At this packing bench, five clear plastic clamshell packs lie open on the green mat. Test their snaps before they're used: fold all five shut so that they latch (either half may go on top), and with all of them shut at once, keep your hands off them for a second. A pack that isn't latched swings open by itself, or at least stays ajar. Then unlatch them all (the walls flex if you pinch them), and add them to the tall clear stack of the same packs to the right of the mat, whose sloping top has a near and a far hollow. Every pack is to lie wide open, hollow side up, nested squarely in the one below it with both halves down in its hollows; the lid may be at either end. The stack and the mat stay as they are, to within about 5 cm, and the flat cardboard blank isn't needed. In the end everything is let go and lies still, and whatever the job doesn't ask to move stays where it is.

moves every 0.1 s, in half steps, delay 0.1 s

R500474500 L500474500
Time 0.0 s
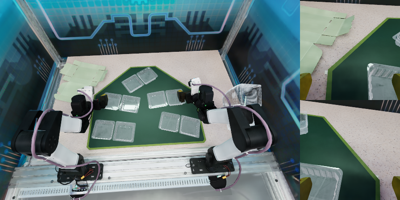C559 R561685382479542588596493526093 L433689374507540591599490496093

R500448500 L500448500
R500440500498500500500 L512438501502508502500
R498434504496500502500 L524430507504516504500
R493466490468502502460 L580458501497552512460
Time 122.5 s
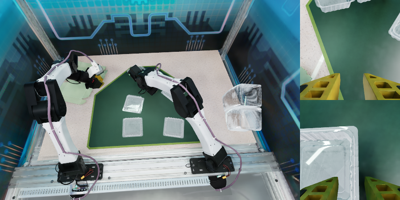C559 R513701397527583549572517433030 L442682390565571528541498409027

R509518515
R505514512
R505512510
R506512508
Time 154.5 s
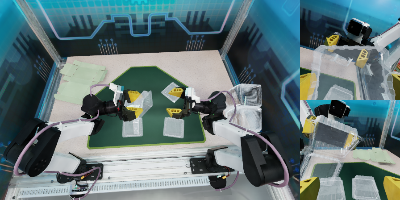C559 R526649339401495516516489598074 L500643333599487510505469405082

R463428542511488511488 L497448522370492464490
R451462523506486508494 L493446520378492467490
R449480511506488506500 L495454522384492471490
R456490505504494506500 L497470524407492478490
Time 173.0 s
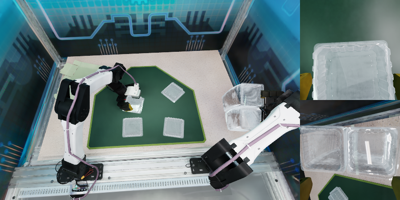C559 R621645325521584549495551414092 L486696365555583486477499403092

R491494491498508506500
R490494493498506504500
R490496493498504504500
R492498498
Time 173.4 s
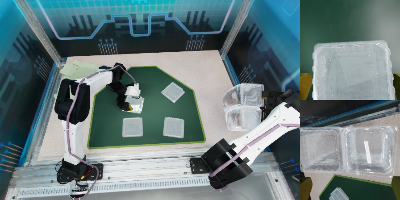C559 R621644324521585548492550414092 L486696365555583486477499403092

R494500498
hold
hold
hold
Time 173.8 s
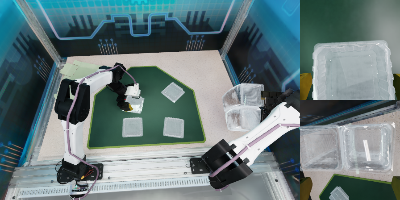C559 R620644324521586547491549413092 L486696365555583486477499403092

hold
R479502515504482496500 L500500500498500500476
R458504528506466494500 L500500500498500500476
R421510547515436491500 L498500498498500500483
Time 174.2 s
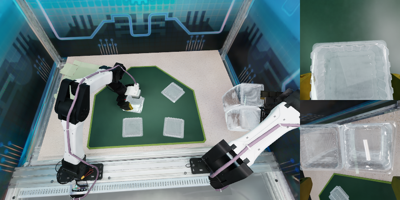C559 R619644325520586547493549413092 L486696365555583486477499403084

R392520562521412489500 L498500496498500500485
R371524572529394486500 L498486494498500500485
R367520578537384484500 L498472492498500500485
R361514576549380481500 L501430486
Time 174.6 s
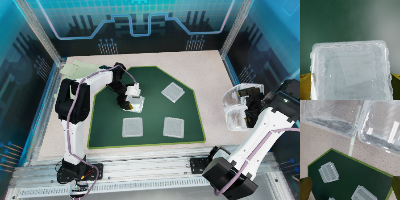C559 R601648332500582557531554422092 L486696365555583486477499403083

R355508571557376481500 L501390480
R350502563567376482500 L510366471498496496490
R350496557573376482500 L516354463501490490490
R351492545581380485500 L535354452504472470490
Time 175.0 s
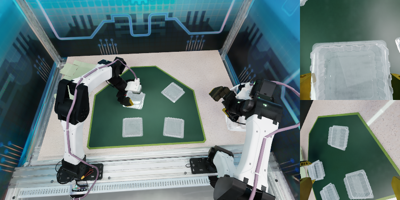C559 R577652340466571562570563467092 L488686366555583487478500403083

R352488533587382487500 L557360453507456450490
R353482519595386490500 L562368440504454432490
R353478509601388492500 L566370444505460422490
R356476497608392497500 L556376443505470420490
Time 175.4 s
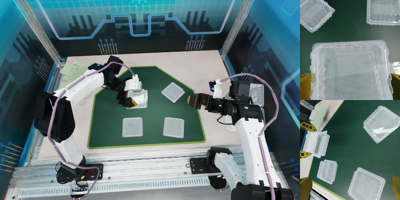C559 R554654343434555552574559532092 L493670356570572500497503400083

R359474487614394501500 L546378437503478420490
R364476468624396507500 L533386420503490422490
R365474452631398514500 L524392407503500422490
R384476457605418516500 L515402417506506432490
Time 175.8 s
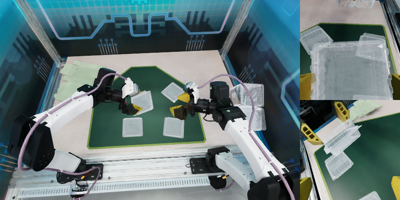C559 R531655338411536529541530586092 L498660343588546509511497401083

R402472470577438515500 L510412428509508444490
R428472490547458513500 L509424458512508461490
R446478495525468510500 L505440476514506473490
R468472500517478511500 L503456486513504481490
